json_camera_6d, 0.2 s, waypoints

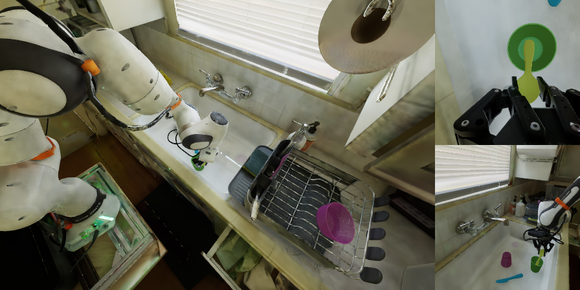R -79 103 826, -25 58 78, 79 -34 51, 35. Camera 837, 0 -59 -81
{"arm": {"position": [-0.079, 0.103, 0.826], "rotation": [-0.563, -0.740, 0.367, 0.787, -0.345, 0.511], "gripper": 0.035}}

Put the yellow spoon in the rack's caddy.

{"arm": {"position": [-0.077, 0.095, 0.806], "rotation": [-0.567, -0.738, 0.366, 0.784, -0.347, 0.514], "gripper": 0.000}}
